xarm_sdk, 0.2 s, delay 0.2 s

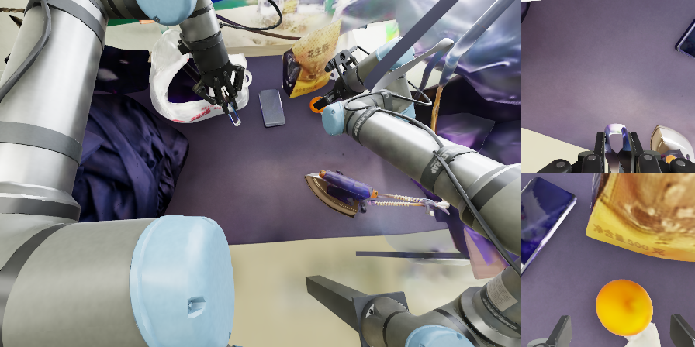R 733 -236 76, 33 21 -92, 56 -83 1, 88. L 613 94 237, -37 -21 -90, 49 -87 1, 23. Camera 255 68 745, 31 -7 -95, -10 -99 4
right.set_servo_cartesian([732.7, -235.7, 76.1, 179.4, -22.8, 34.6])
right.set_gripper_position(849)
left.set_servo_cartesian([613.4, 94.0, 237.2, 179.6, 25.2, 29.4])
left.set_gripper_position(226)

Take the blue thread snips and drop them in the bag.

right.set_servo_cartesian([733.6, -245.8, 76.3, 180.2, -21.7, 34.5])
right.set_gripper_position(847)
left.set_servo_cartesian([613.4, 93.9, 237.5, 179.7, 25.2, 29.4])
left.set_gripper_position(0)
